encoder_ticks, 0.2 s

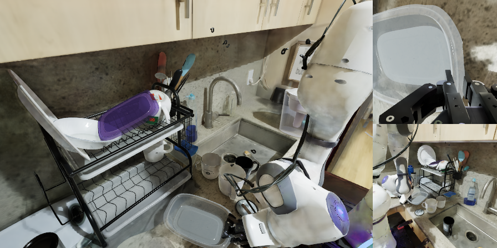R joints 9 17 33 -151 -121 150 56, 324 288 33, 54 8 -84, -83 -13 -55, 16. Camera 221 597 638, 57 -64 -52, -75 -66 -1
2151,2243,2422,334,672,3760,2688,16

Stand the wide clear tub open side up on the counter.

2151,2243,2422,334,672,3760,2688,34
